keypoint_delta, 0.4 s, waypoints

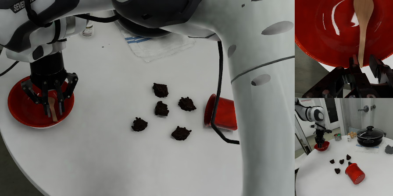R -107 795 495, 13 90 -41, 95 0 32, 22. Camera 862, 12 81 57, 99 -15 0

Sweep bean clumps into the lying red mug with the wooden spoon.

R500509491504501502496501498
